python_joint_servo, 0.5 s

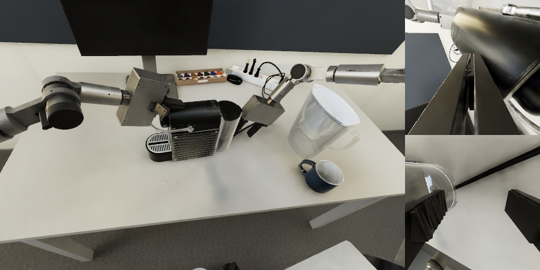R joints -17 17 12 -78 120 54 16, 620 -401 55, 3 38 -92, -8 -92 -38, 72. L joints 1 80 -31 -74 -62 38 87, 636 -133 241, 21 -85 -48, -11 47 -88, 0. Base. Head -20 52. Camera 213 -18 639, 57 -28 -77, -33 -94 11
right.servo_j([-0.298, 0.293, 0.207, -1.355, 2.088, 0.934, 0.274])
right.gripper.move(0.072)
left.servo_j([0.019, 1.395, -0.534, -1.296, -1.085, 0.663, 1.515])
left.gripper.move(0.000)
base.move(0.000, 0.000, 0.000)
head.move(-0.347, 0.905)

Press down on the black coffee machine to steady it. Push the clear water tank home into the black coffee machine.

right.servo_j([-0.263, 0.331, 0.193, -1.369, 2.035, 0.928, 0.348])
left.servo_j([0.020, 1.395, -0.534, -1.297, -1.081, 0.664, 1.515])
head.move(-0.346, 0.905)
